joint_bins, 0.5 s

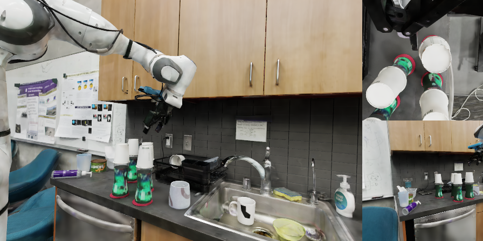R joints -23 -4 -6 -107 29 89 59, 484 -126 445, 5 53 -85, -100 5 -3, 82. Camera -163 -563 499, 91 41 0, 41 -91 4

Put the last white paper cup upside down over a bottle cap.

128 127 128 128 128 128 129 238
